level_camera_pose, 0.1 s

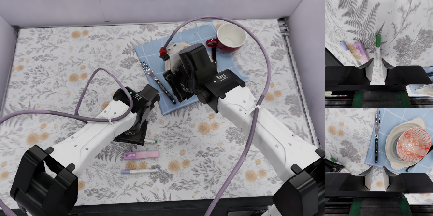R 55 634 279, -39 80 45, 77 1 64, 30. L -76 718 128, -20 97 -13, 11 16 98, 26. Camera 746, 0 95 32, 100 0 0
R514659320461580545577501564030 L481679282480597487511516598026

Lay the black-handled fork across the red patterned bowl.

R507660327461578549578500562030 L479671282482598492512510599027
